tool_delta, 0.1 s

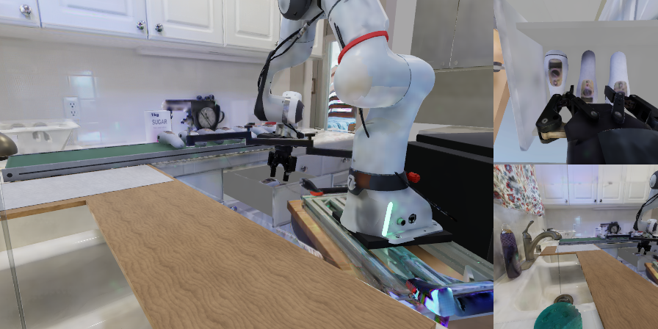R 132 324 1157, -14 98 -11, -57 1 82, 76. Camera 237, 0 22 97, 100 0 0

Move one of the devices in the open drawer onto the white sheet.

R499502503499500500499
